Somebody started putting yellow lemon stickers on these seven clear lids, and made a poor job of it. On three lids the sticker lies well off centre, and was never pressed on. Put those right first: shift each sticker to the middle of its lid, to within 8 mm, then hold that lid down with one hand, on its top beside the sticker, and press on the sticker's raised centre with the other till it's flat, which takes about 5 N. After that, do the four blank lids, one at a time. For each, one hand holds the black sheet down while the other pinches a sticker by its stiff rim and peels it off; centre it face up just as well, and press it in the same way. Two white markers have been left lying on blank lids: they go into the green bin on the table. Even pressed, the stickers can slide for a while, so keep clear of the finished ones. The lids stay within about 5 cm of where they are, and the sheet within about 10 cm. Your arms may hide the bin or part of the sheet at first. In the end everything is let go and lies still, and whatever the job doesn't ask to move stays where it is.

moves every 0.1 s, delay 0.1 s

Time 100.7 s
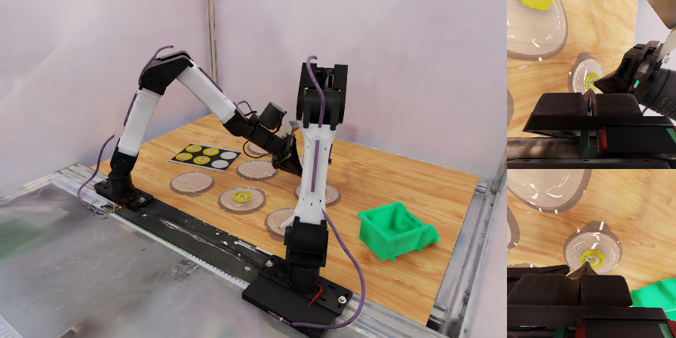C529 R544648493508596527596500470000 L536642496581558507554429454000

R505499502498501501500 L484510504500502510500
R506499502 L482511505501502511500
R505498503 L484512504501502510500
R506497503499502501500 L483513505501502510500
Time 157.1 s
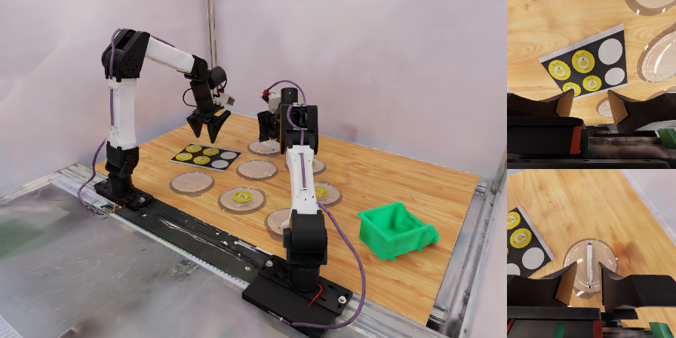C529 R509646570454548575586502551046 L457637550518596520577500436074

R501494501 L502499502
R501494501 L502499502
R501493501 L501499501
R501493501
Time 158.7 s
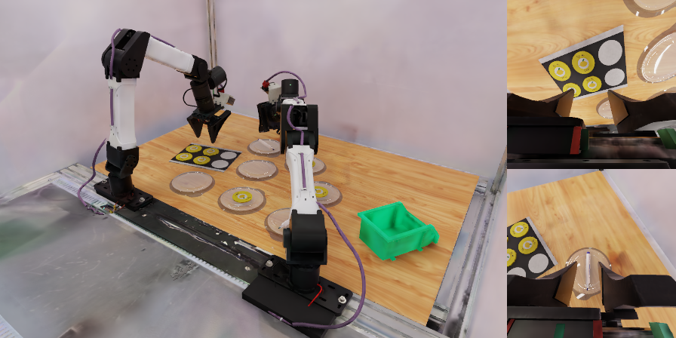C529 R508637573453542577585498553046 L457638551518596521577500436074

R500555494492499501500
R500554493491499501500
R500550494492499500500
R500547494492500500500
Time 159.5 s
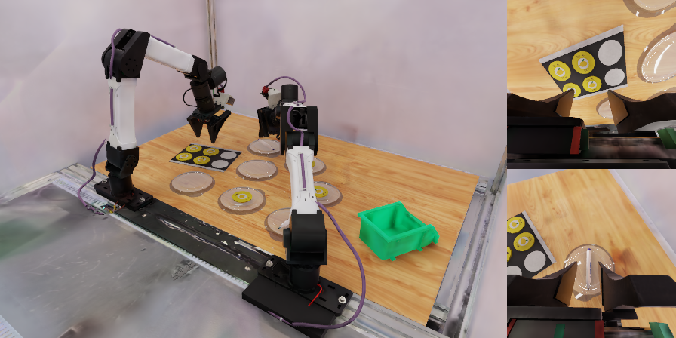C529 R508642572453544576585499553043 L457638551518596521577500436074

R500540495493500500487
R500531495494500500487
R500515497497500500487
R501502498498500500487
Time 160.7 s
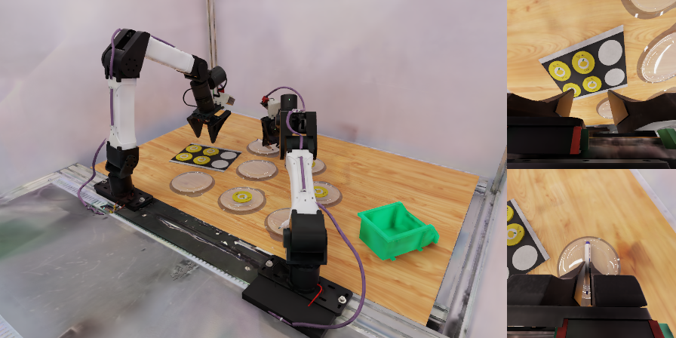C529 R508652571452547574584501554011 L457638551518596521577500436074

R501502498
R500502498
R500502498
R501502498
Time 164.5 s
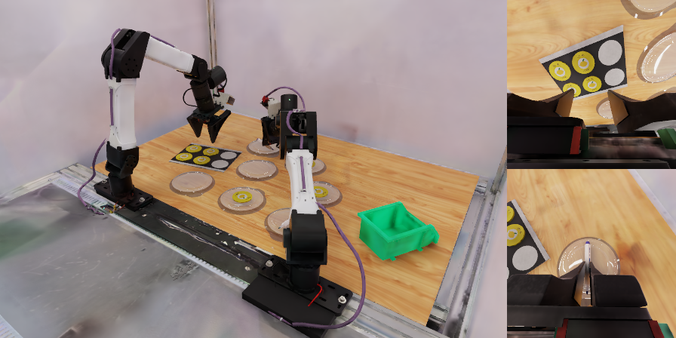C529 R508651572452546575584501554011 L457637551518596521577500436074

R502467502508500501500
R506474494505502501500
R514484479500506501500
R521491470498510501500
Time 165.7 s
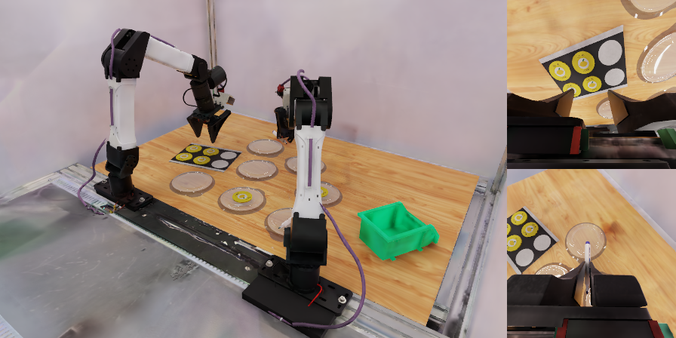C529 R521635551466546582593502537011 L457637551518596521577500436074

R523506474494512501500
R525503475495513500500
R525504473495514500500
R526510462492515501500
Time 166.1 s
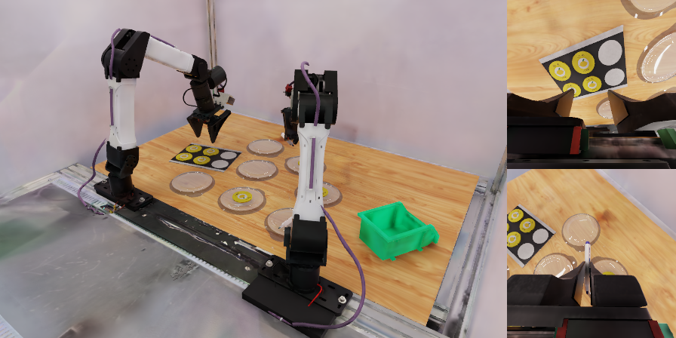C529 R527633541475548584596503527011 L457637551518596521577500436074

R522510472493512501500
R524506473493513501500
R524509470492513501500
R526514459489515501500
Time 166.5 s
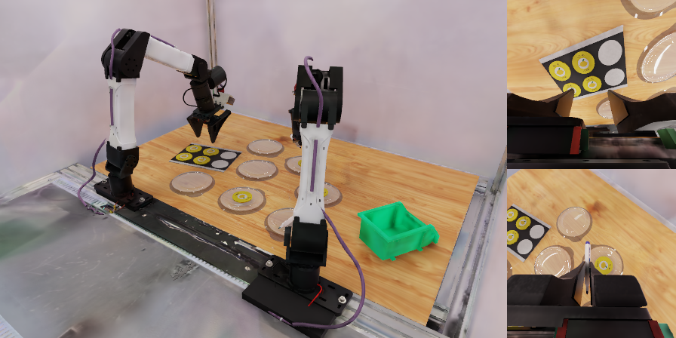C529 R533630532483550585598504518011 L457637551518596521577500436074

R521515467490512501500
R522513467490513501500
R523515465489513502500
R525519456487515502500
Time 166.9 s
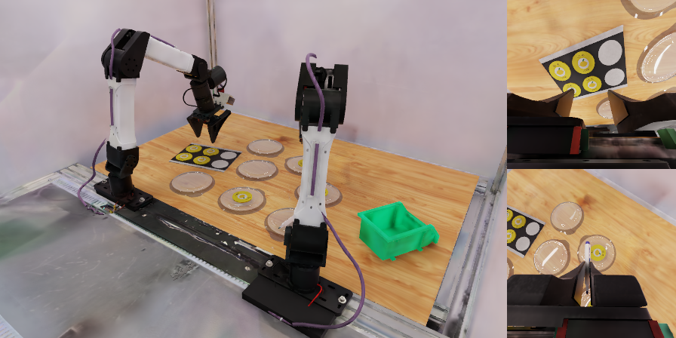C529 R539627523491551585600505508011 L457637551518596521577500436074

R522519465488512502500
R522517465489513502500
R522518463488513502500
R524521455486514503500
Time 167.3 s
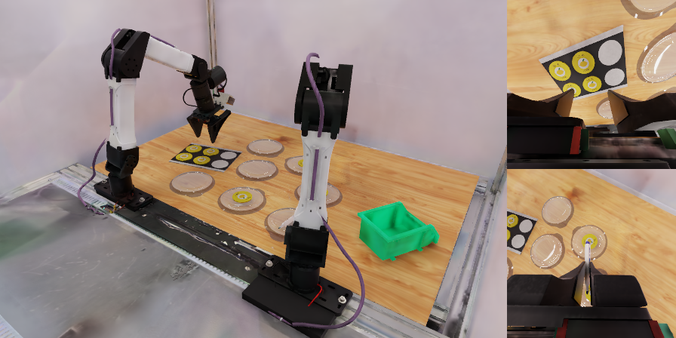C529 R545626513499554584600506497011 L457637551518596521577500436074

R520519463487512502500
R521517463488512502500
R520519461487513503500
R523522453486514503500
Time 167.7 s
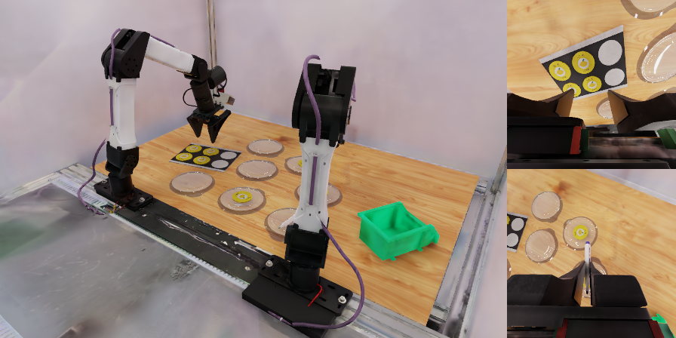C529 R551624504507557582599507487011 L457637551518596521577500436074

R519521462487512503500
R519519462487512503500
R519520461487512504500
R523521453485514504500
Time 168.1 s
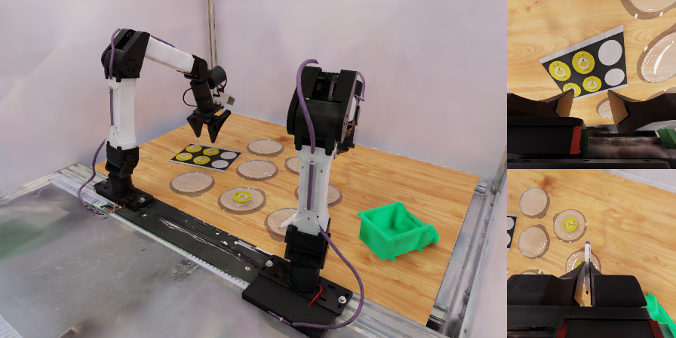C529 R558622494515560578597507477011 L457637551518596521577500436074

R518521460486512504500
R517520461486512504500
R517522459486512504500
R521523452485514505500
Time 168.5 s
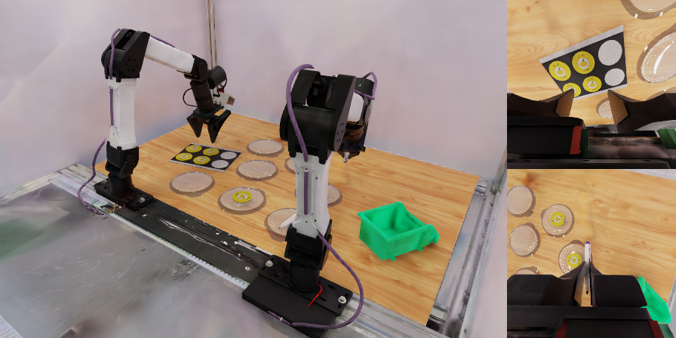C529 R564621484522563574594506466011 L457637551518596521577500436074

R517522459486512505500
R516520460487511505500
R516522459486511505500
R520522453485512505500
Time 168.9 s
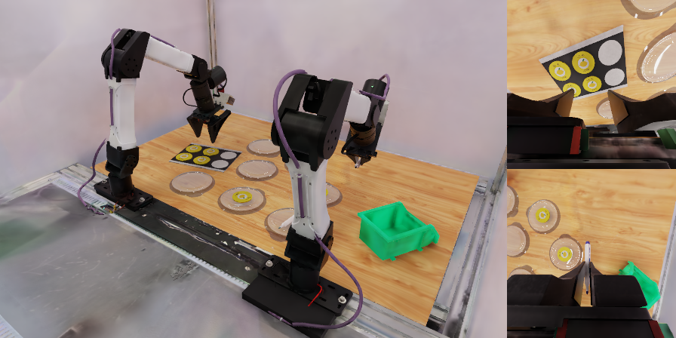C529 R570620473530567568589506455011 L457637551518596521577500436074

R514521461486510505500
R513520461486509505500
R514520459486509505500
R520519452486511505500
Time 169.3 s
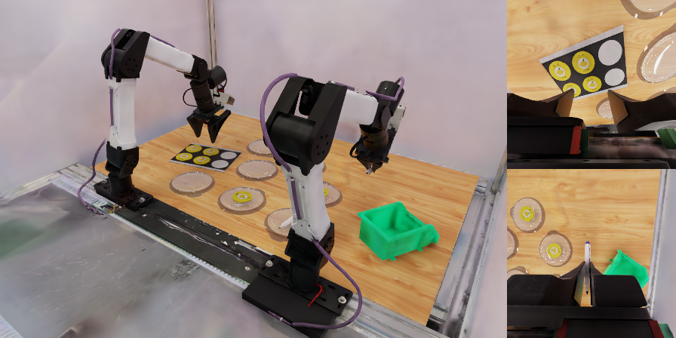C529 R576620463536570562584505445011 L457637551518596521577500436074

R515517461487509505500
R513518463487508505500
R513519462487508506500
R519519456487510506500
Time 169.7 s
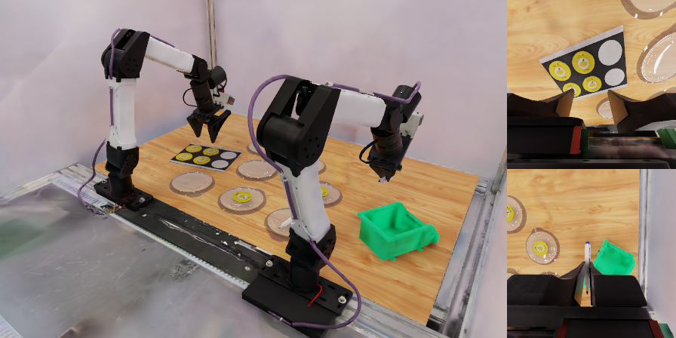C529 R582621452541574554577503436011 L457637551518596521577500436074

R516516463489509505500
R509528472490505505500
R504540479491503505500
R504549478491503505500
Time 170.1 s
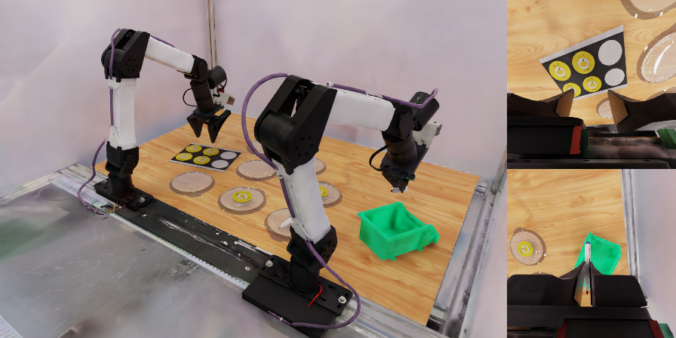C529 R587623443545576546571501429011 L457637551518596521577500436074

R503554482492503505500
R503549490494502503500
R503545496495500502500
R502541497495500502500
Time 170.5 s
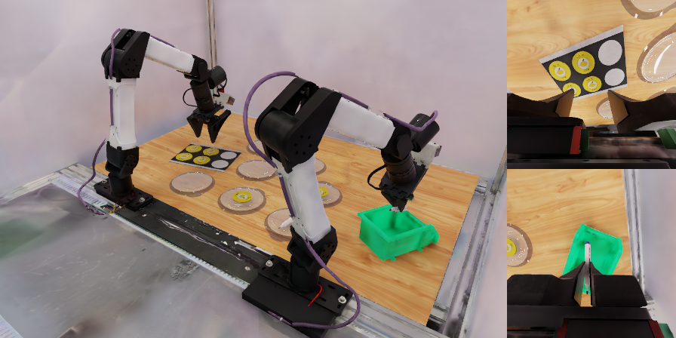C529 R587634438545579543568500427011 L457637551518596521577500436074

R502535498495500502500
R502530497495500503500
R501528497495500503500
R499528496494500504500
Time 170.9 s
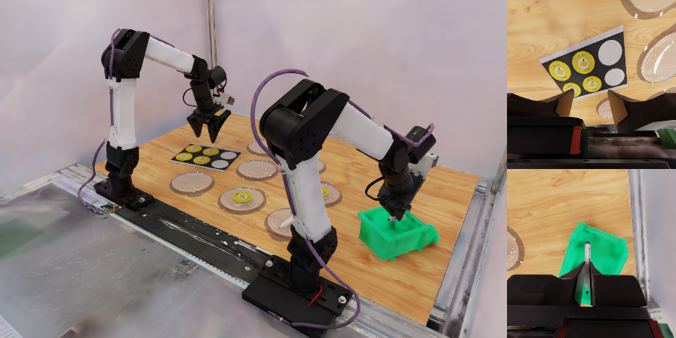C529 R588640439546578543569500427011 L457637551518596521577500436074

R498529495494500504500
R496529495494500505500
R496529495494500505500
R496526494494500505500
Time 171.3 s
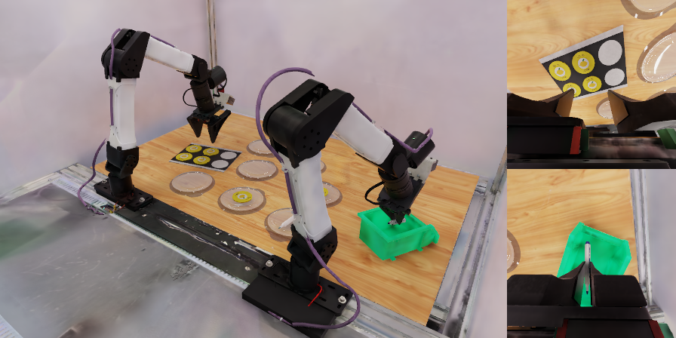C529 R588643439546577543569500427011 L457637551518596521577500436074

R496524494494500505500
R496521494494500505500
R495520494493500505500
R495521493493500505500
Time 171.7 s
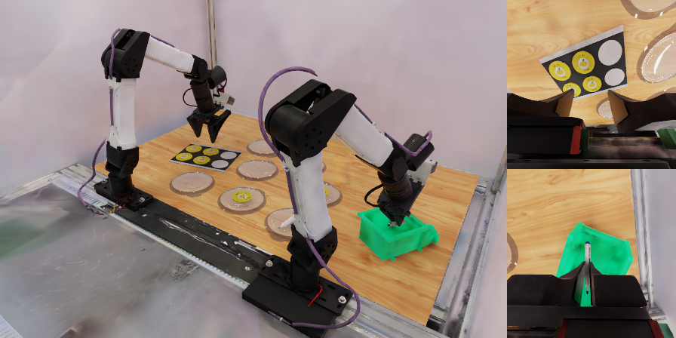C529 R588644439547577544569500427011 L457637551518596521577500436074

R494521493493500506500
R494519494494500505500
R495512495496500503500
R497506497497500502500
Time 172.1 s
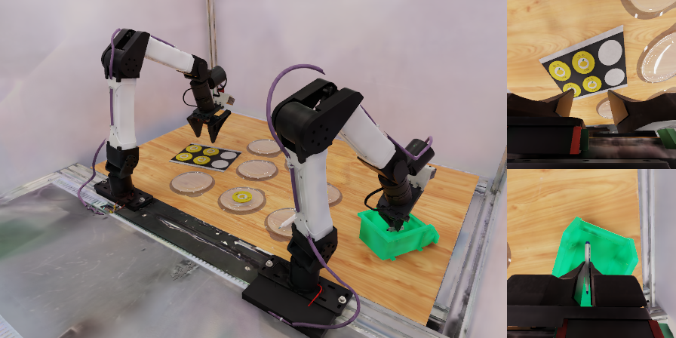C529 R588648438544580540568499427011 L457637551518596521577500436074

R499502498
hold
hold
R500501499499500501518
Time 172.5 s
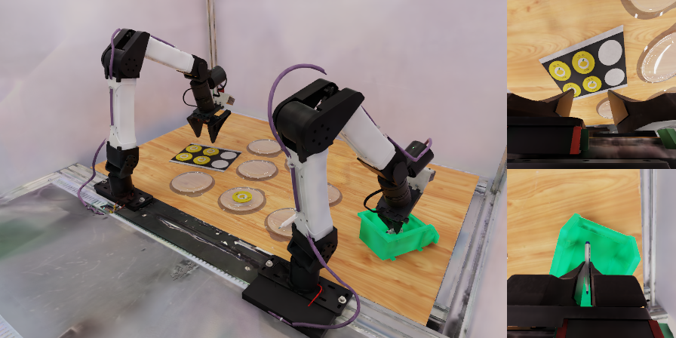C529 R587649437543581540568499427011 L457637551518596521577500436074

R500501499499500501518
R500501500500500500515
R501498502
R502496503
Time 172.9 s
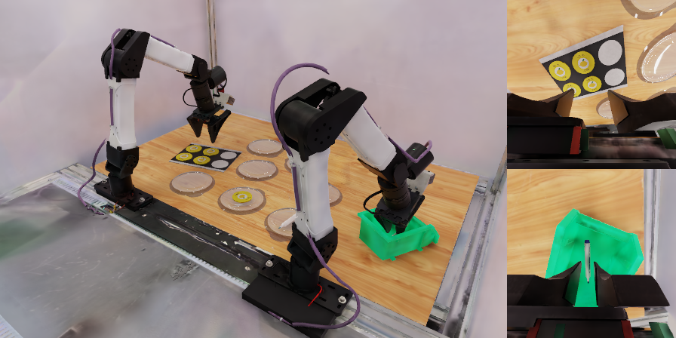C529 R587651436542582538568499427028 L457637551518596521577500436074

R502495503
R502484503
R503474503
R504454503
R504439503
R501433501
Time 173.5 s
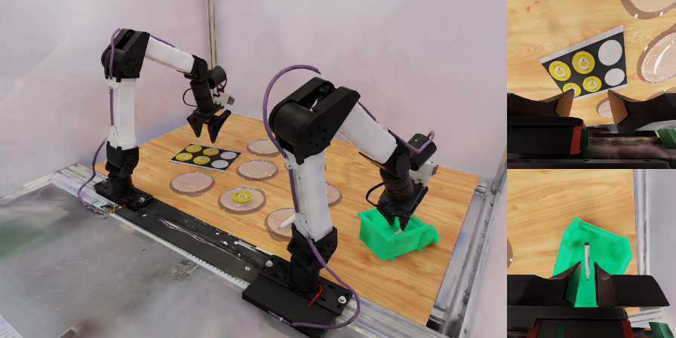C529 R589642438545580539568498427028 L457637551518596521577500436074

R496435498498500503500
R483462496496500507500
R473486497494500509500
R458506499493500511500
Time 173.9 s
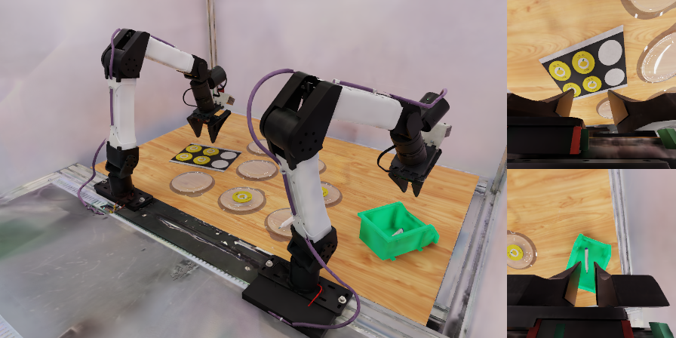C529 R592622440547578541568497427028 L457637551518596521577500436074

R450508504492500511500
R452505505493501510500
R452506504493503509507
R453507502492504510507
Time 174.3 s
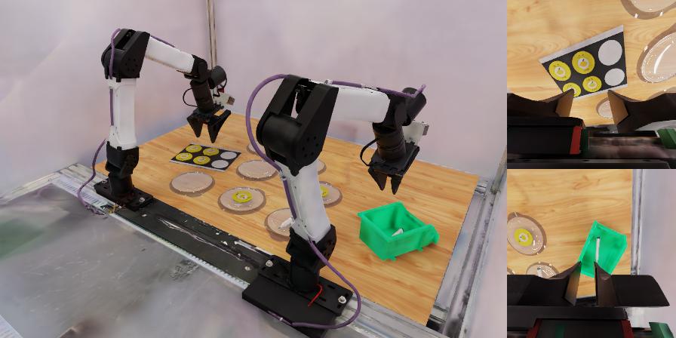C529 R579622443539584538573498431029 L457637551518596521577500436074

R451506503492504509506
R464505500494505507500
R465505500494506506500
R465505501494506506500
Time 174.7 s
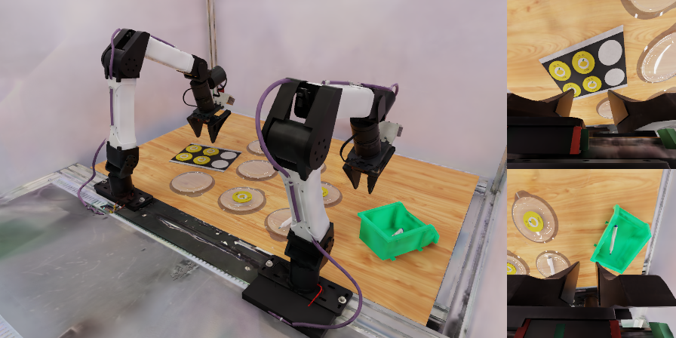C529 R565624446531589533575498434035 L457637551518596521577500436074

R458507504493505507500
R466506503494505506500
R469509502494506506506
R469512502493507506506
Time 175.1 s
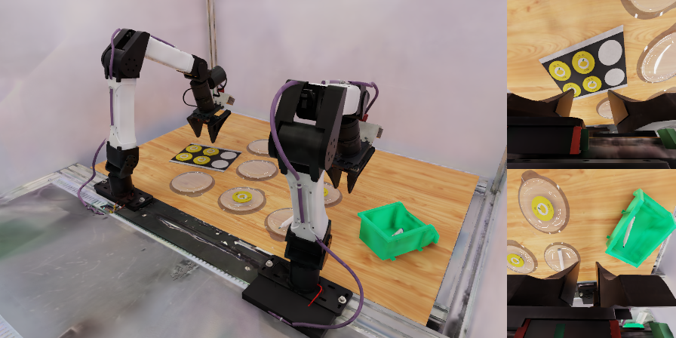C529 R553626449526592529576499435036 L457637551518596521577500436074

R462516505492505506505
R469513503494504505500
R471516502493505505500
R471519502493506504500
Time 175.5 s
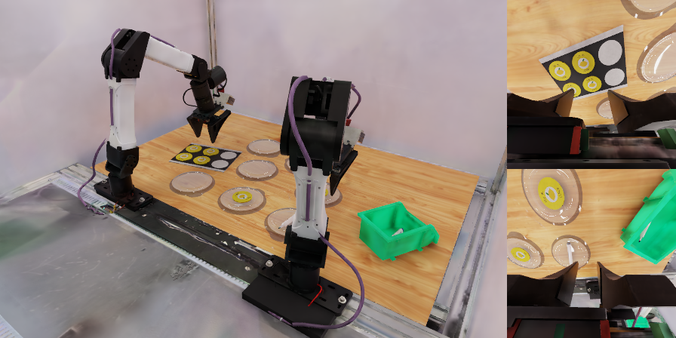C529 R543629452521595525576500436041 L457637551518596521577500436074

R464524503492505505500
R470521501493504504500
R477522499494505504506
R481523500495506503506
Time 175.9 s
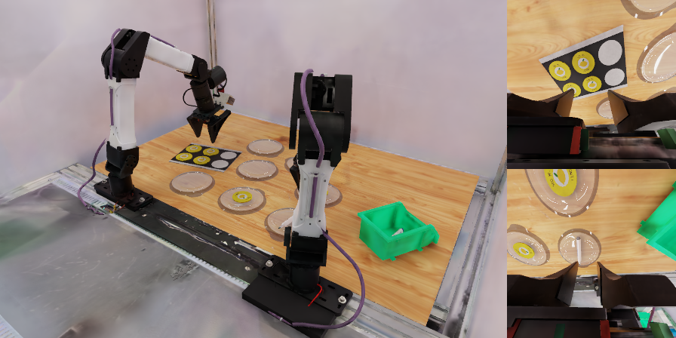C529 R533633454516597520577500436042 L457637551518596521577500436074

R480525500494505503500
R480524500495504503500
R484520499496504503500
R488516499497504502500
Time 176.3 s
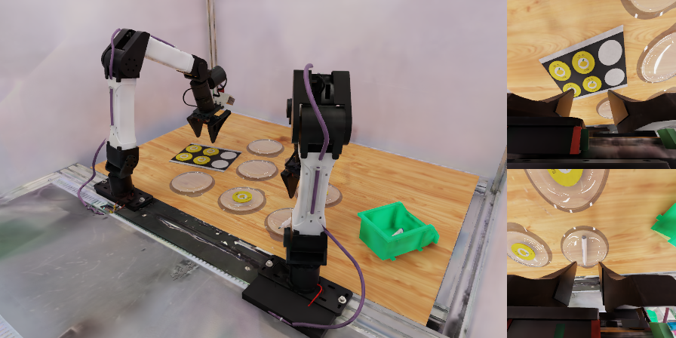C529 R528639455515598517576500435047 L457637551518596521577500436074

R490515498497503502500
R491516496496502502500
R493516495496502502500
R494517494496502502500
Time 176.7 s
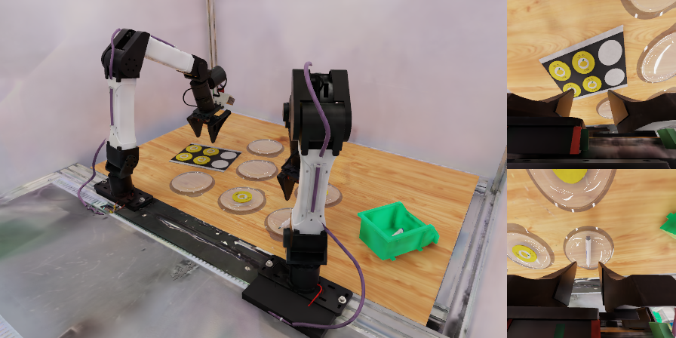C529 R526641457514598516575500434047 L457637551518596521577500436074

R493516494497502502500
R493515494497502502500
R494511494497502502500
R495509494497502502500
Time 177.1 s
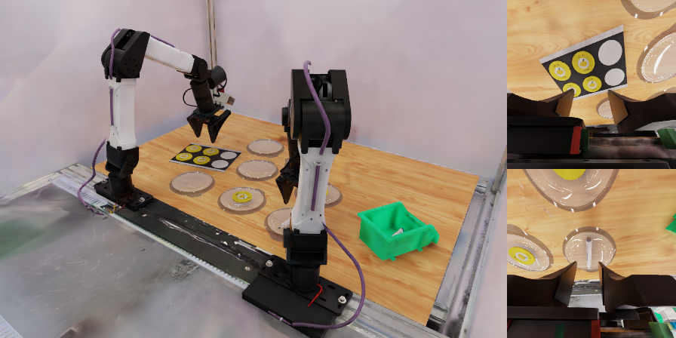C529 R525644457514598516575500434047 L457637551518596521577500436074

R496508493497502502500
R496508492496502502500
R496508492496502502500
R496506492496501501500
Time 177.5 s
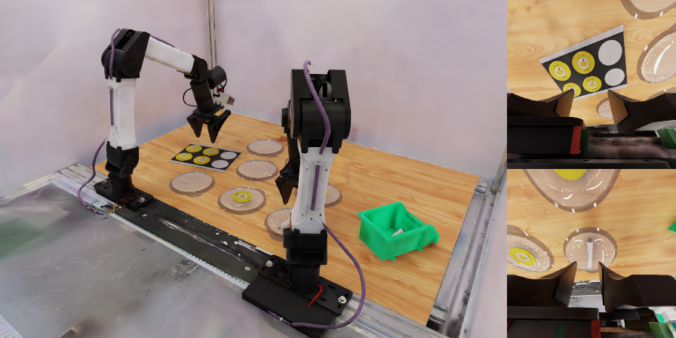C529 R525645457513598516574501433047 L457637551518596521577500436074

R497504494
R498501496
R500500497
R501500498
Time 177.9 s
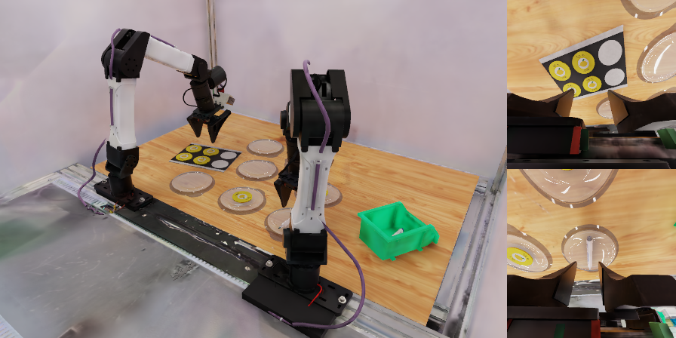C529 R524646456513598514574500433047 L457637551518596521577500436074

R501500498
R501500498
hold
hold
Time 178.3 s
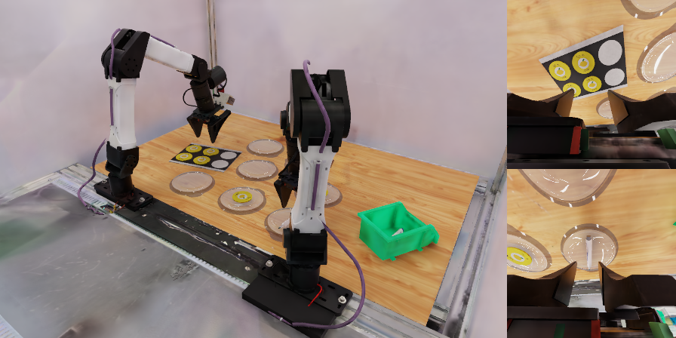C529 R524646455513598513574499433047 L457637551518596521577500436074

hold
R499505497500499500500
R497511493501497500500
R497516494
R497516499502498500500
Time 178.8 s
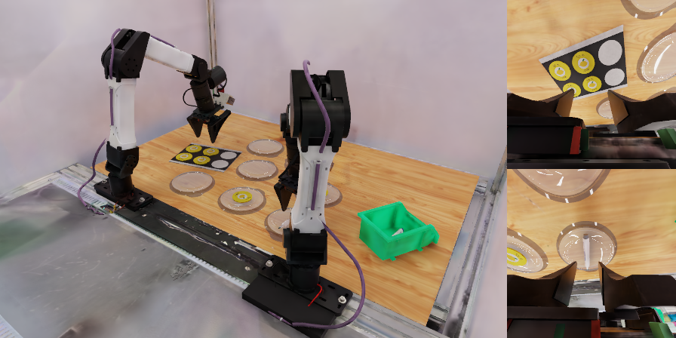C529 R524649452513599510574497433047 L457637551518596521577500436074

R498508508505498500500
R498507511505499500500
R498508509504498500500
R499509507503498500500
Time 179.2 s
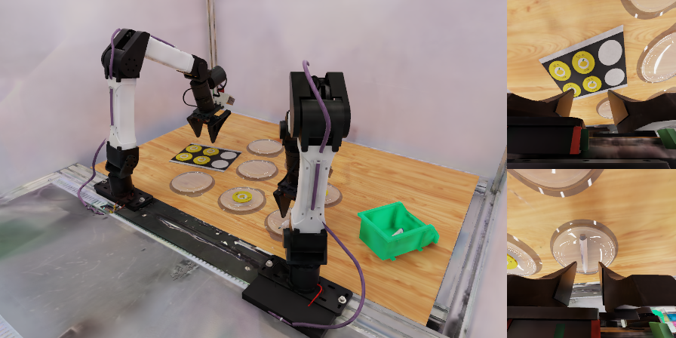C529 R523652452512599511574498433047 L457637551518596521577500436074

R499509504502498500500
R500507502501499500500
R500507500500499499500
R500506500
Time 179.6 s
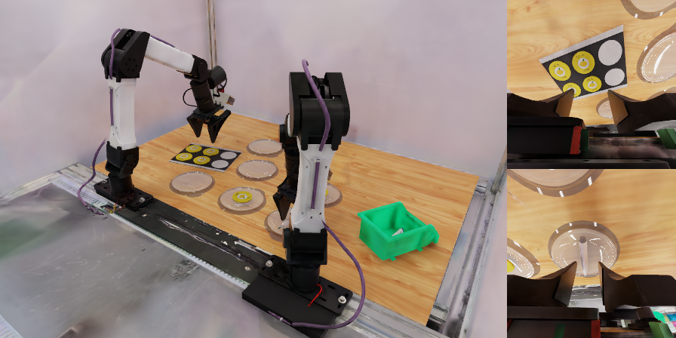C529 R523654451512599510574498433047 L457637551518596521577500436074

R500506500
R500506500
R500506500500498499494
R500506500500498499494
R500506500500499499487
R502506498499499499487
R502506498499499499487
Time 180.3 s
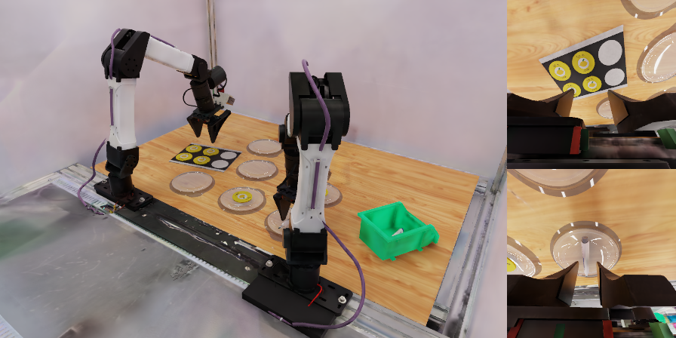C529 R523654452512599511575499434036 L457637551518596521577500436074

R503506497499499498487
R503506497499499498487
R503506497499499498487
R503506497499499498488
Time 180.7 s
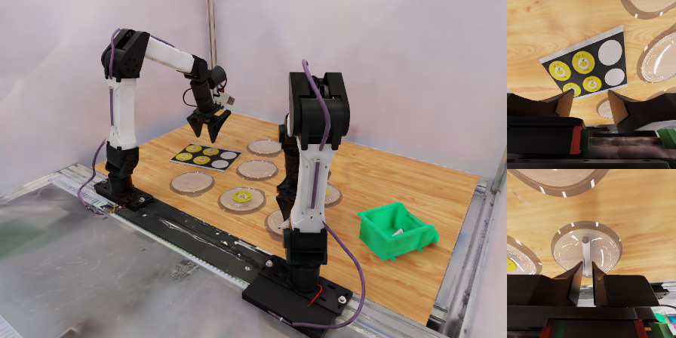C529 R523654452511599512575499434018 L457637551518596521577500436074

R503506497499499498490
R503506497499499498492
R503506497499499498493
R503506497499499498495
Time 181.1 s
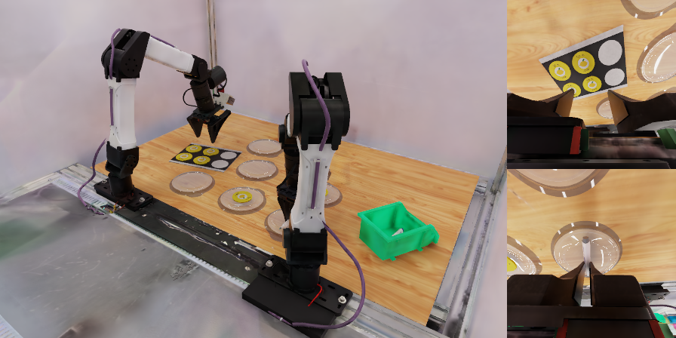C529 R523654452511599512575499434011 L457637551518596521577500436074

R503506497499499498495
R503506497499499498504
R503506497
R503505497
R503506497
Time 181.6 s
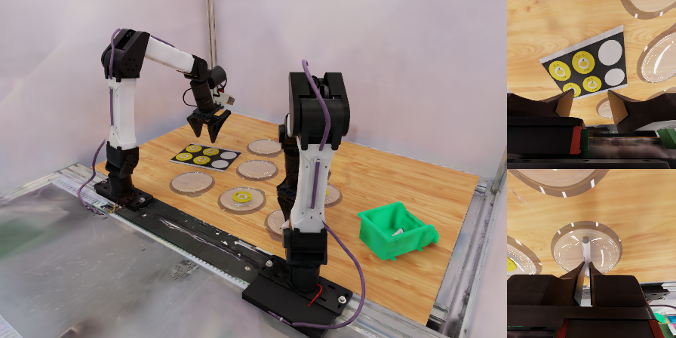C529 R523654452511599512575499434011 L457637551518596521577500436074

R503506497
R503506497
R503506497
R503506497
R502501503501499499500
R501496508504499499500
R500490514507499500500
R500483521510499500500
R499477526513499501500
R498472531515499501500
R498474529514499501500
R498479524511499501500
R498484518509499501500
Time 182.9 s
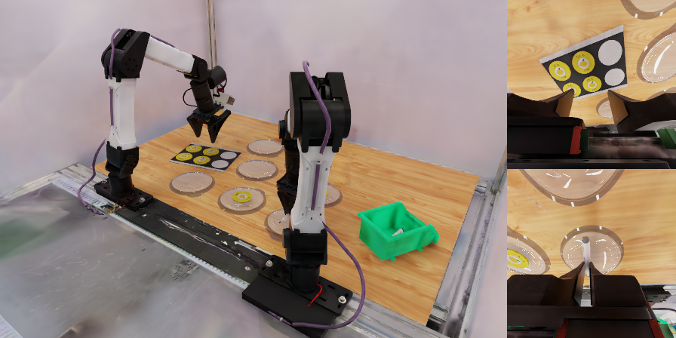C529 R523651456511598518575503434011 L457637551518596521577500436074

R498487515507499501500
R504482513507500500500
R509477511507501500500
R524465504507504498500
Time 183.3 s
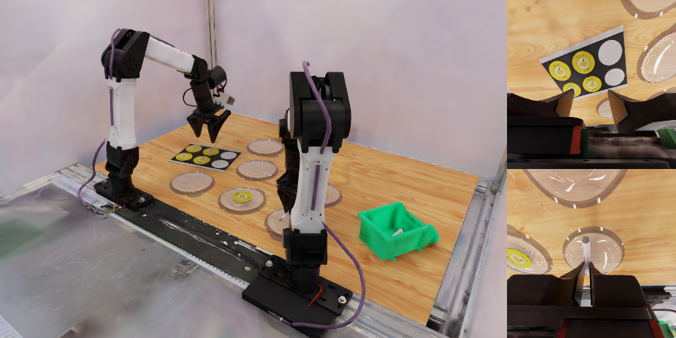C529 R523649457511597520575505434011 L457637551518596521577500436074

R537456494505506496500
R551450485503509494500
R557449480502509492500
R555459477499508491500
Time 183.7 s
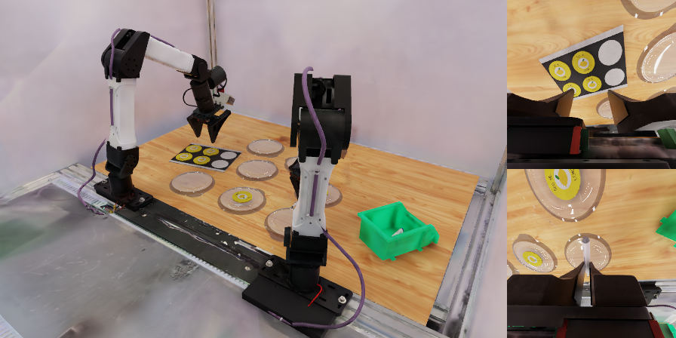C529 R533638457515596525569508428011 L457637551518596521577500436074

R551470475498507491500
R547478476497505492500
R535484482498503493500
R537485485499503493500
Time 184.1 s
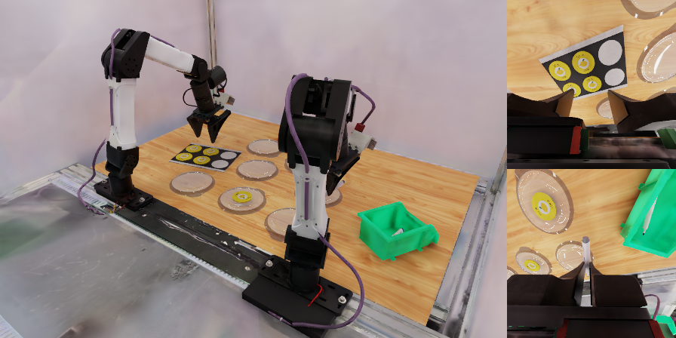C529 R547630451523595522561504421011 L457637551518596521577500436074

R540485487500504492500
R548485485501506491500
R540486488501505492500
R540488489501504491500
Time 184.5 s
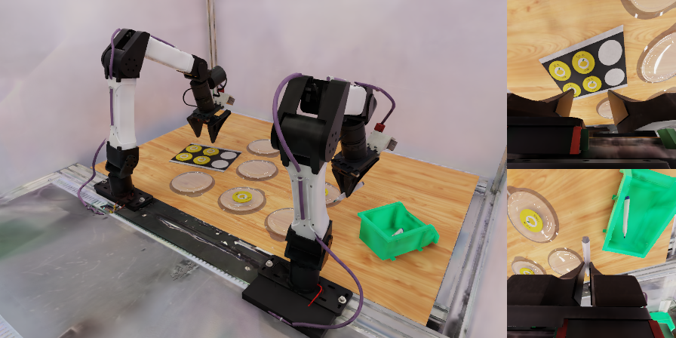C529 R558628445527594519556501417011 L457637551518596521577500436074

R543487490502504490500
R551487488502507489500
R544488492502505490500
R545490494502505490500
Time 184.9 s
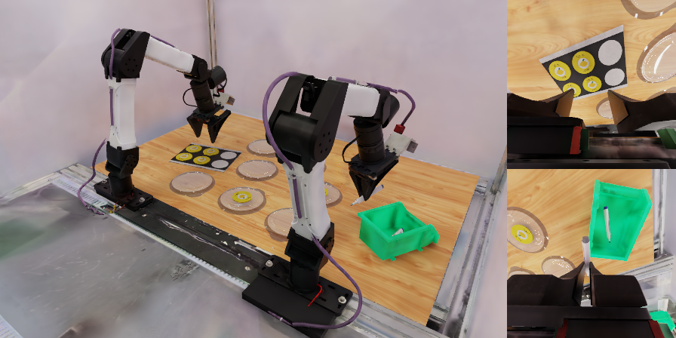C529 R566627441532593517551498414011 L457637551518596521577500436074

R547492493502505490500
R554492489502507489500
R546491492502505490500
R539504496502503490500
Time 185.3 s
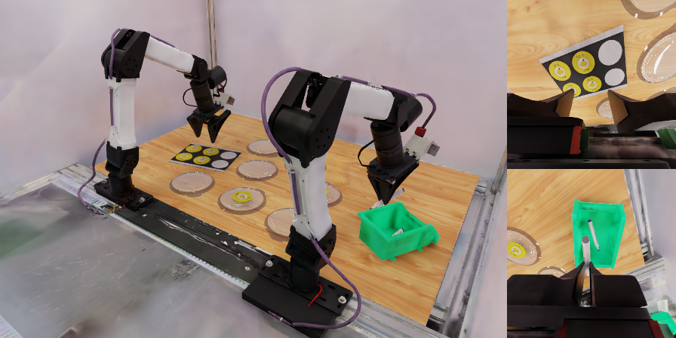C529 R578628436537592514543496410011 L457637551518596521577500436074

R533516498502502491500
R531526496502503492500
R523535495501503494500
R518532499501501494500
